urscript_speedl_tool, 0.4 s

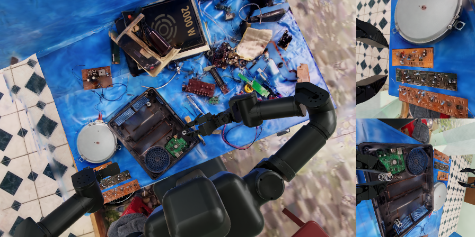R 38 1288 46, -71 65 -26, -44 -13 89, 17. L -399 1291 -171, -25 96 -11, 37 -1 -93, 59. Camera 1401, 0 100 8, 100 0 0

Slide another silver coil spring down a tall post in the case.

speedl(in_tool([0.051, 0.012, 0.102, 0.03, 0.28, 0.25]), a=5) # right
rq_move(224) # right
speedl(in_tool([0.000, 0.000, 0.000, 0.00, 0.00, 0.00]), a=5) # left
rq_move(99) # left
